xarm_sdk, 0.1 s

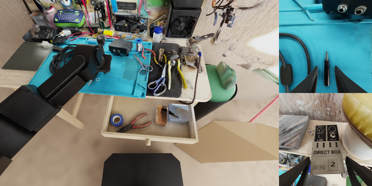R 845 -198 349, 82 8 -56, 9 -100 0, 69. L 614 183 19, 43 -6 -90, -13 -99 0, 32. Base. Camera 220 24 464, 50 0 -87, 0 -100 0
right.set_servo_cartesian([844.7, -198.0, 349.5, -179.6, -55.6, 5.0])
right.set_gripper_position(583)
left.set_servo_cartesian([613.6, 182.8, 19.3, 179.8, -25.7, -7.6])
left.set_gripper_position(268)
base.move(0.0, 0.0, 0.0)

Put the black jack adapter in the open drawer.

right.set_servo_cartesian([844.9, -197.5, 348.9, -179.7, -55.5, 5.2])
right.set_gripper_position(237)
left.set_servo_cartesian([611.7, 181.2, 19.1, 180.0, -25.6, -7.9])
left.set_gripper_position(0)
